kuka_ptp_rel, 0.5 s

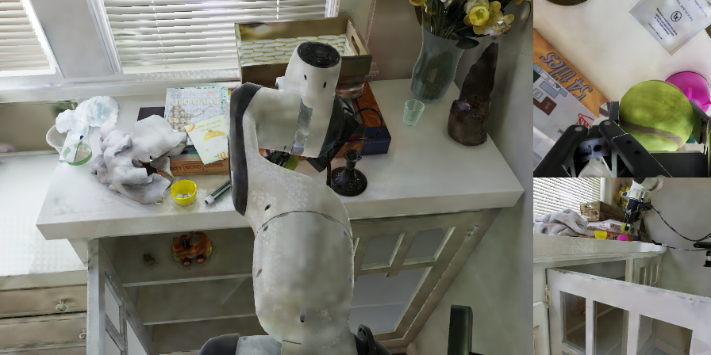R joints -22 25 0 -73 8 114 -61, 710 -258 74, 28 4 -96, -58 80 -14, 62. Camera 93 -17 757, 63 -21 -74, -31 -95 0

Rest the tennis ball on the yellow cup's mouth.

PTP_REL {A1 4.50, A2 -2.62, A3 1.68, A4 -2.30, A5 -1.89, A6 -1.22, A7 1.14}
GRIP(22.2)
